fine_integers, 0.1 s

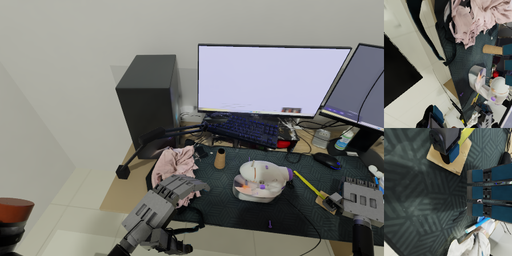R 488 -581 23, 12 -24 -96, -44 86 -27, 31, tips -98 -65 136, -97 -109 134, -71 -124 130, -45 -140 127. L 344 23 155, 0 -42 -91, 99 -10 5, 145, tips -105 36 147, -158 206 126, -127 222 126, -95 235 127. Base. Camera 128 1 743, 75 1 -66, 0 -100 -1
48822,-58106,2336,-7181,29709,-4049,3099,-9848,-6507,13621,-9742,-10854,13407,-7097,-12375,12973,-4547,-14031,12684,34389,2321,15473,20793,18519,-4090,14476,-10454,3595,14704,-15758,20562,12622,-12687,22159,12621,-9467,23466,12666,0,0,0

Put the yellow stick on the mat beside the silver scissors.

49061,-58032,2304,-7180,29713,-4047,3405,-9929,-6513,13618,-9712,-10809,13381,-7070,-12331,12945,-4523,-13990,12659,34398,2339,15470,20791,18529,-4084,14449,-10438,3567,14710,-15759,20563,12620,-12685,22156,12622,-9458,23449,12676,0,0,0
